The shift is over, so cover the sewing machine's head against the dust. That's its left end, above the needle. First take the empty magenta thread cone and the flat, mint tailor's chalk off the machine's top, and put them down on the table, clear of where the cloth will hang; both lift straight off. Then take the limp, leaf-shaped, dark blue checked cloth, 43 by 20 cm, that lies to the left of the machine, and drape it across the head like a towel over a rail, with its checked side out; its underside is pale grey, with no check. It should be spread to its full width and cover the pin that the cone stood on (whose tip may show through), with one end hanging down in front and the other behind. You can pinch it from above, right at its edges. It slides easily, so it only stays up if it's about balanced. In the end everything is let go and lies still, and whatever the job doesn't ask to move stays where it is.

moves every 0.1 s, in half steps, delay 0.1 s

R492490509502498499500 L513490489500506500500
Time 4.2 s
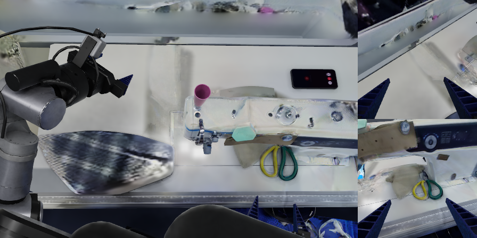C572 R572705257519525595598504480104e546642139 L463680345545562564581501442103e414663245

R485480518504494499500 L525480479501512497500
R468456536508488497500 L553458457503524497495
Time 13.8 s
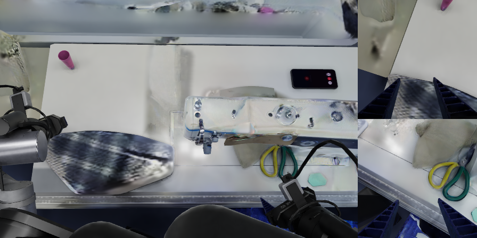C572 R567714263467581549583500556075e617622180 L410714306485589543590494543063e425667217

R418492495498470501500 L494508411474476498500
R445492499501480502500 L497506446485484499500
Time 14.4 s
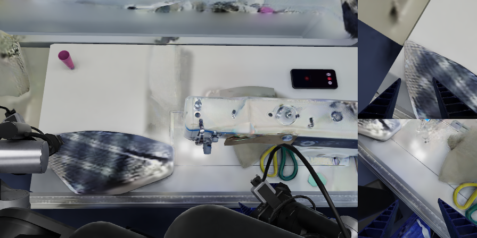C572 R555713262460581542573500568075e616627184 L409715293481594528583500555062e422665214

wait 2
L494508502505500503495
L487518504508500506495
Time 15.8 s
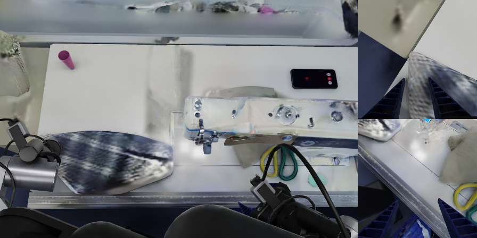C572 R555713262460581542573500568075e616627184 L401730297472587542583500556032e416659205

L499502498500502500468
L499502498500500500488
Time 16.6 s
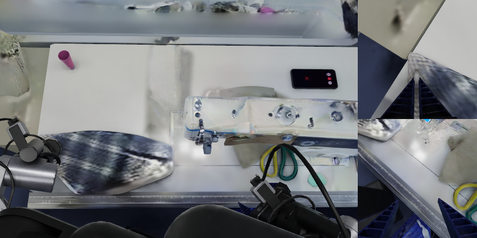C572 R555713262460581542573500568075e616627184 L401730297473587542583500555009e415658206

hold
R490500501500496500495 L502496514500506500492
R477500501500492500495 L505494528500512500492
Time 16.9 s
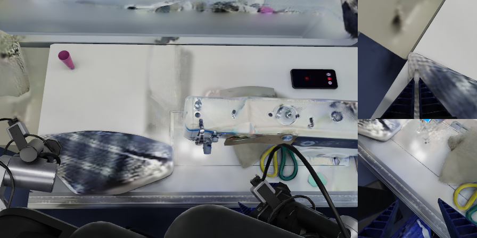C572 R554713262460581542572500569073e616627185 L401730298473587542584500554009e414658206

R451500499500484500500 L515490565500524500492
R430502500500478500500 L522488592500536500492
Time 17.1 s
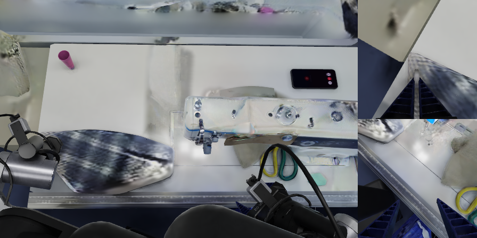C572 R550713262458582540569500573070e615630187 L403730303477587543588500547009e411658211

R418500502500474500500 L533490607503542501492
R418500500500472500500 L540496607501542502492
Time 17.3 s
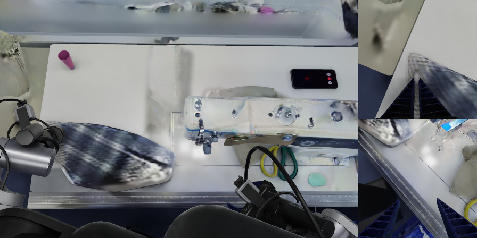C572 R543713262455582537563500577070e614634190 L405729311482587546593500537009e408658217

R416500500500472500500 L553498604500544500492
R418504500500474500500 L557496603502544499492
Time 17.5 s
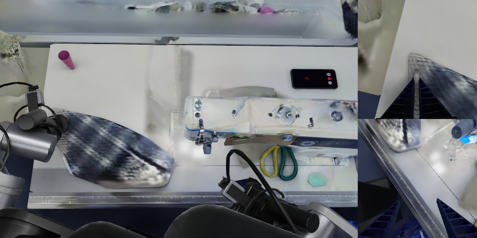C572 R532713262451582530553500585070e610640196 L411728325492587549599500517009e405657229

R418504502502474499495 L566498592502544499492
R420504501500472500495 L571498588500542500492
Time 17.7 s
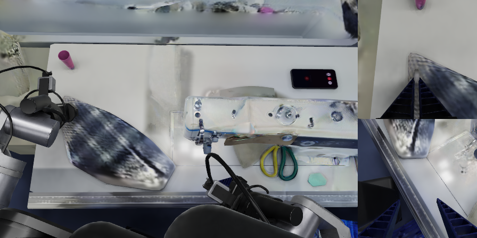C572 R524714262448581526545500589068e607644202 L418728334500587550600500501009e404656238

R418502502500472500495 L581500581500542500492
R420504501499474498500 L585498579503544501492
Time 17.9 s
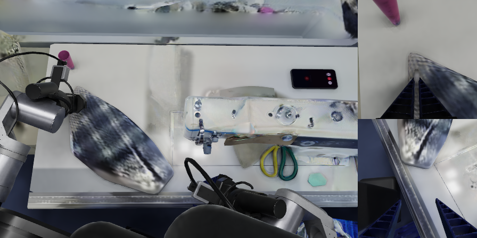C572 R515714262446581520535500594065e602648208 L426729342508587549599499485009e405655247

R418504500499474498500 L592498569500544500492
R420504501500472500500 L594496562500542500492
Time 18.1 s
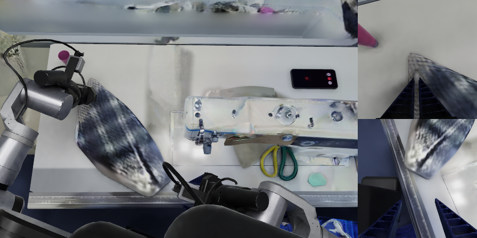C572 R506714262444582515526500597064e597651215 L436729349516587547595499469009e408655256

R424504500500474500500 L597496552502542499492
R427506501499476498500 L597498544502540499492
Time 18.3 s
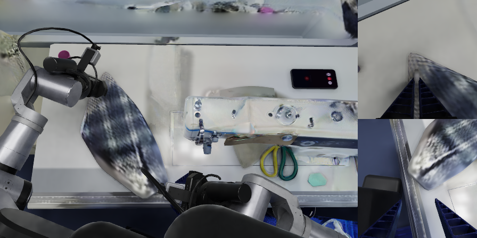C572 R498714262443582510516500599064e591653221 L446728354523587544589500454009e412654264

R446504501499482498500 L573500529500528500492
R467504502499488498500 L550498517500518500492
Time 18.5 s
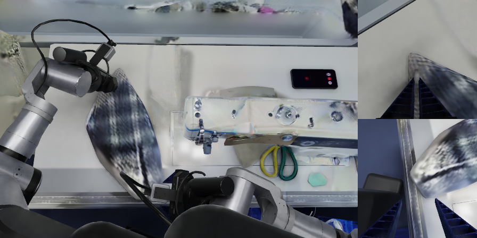C572 R493714261443582506510500599064e587654225 L452728357527587542584500446009e415653268

R488504502 L521498508500508500492
L509498501
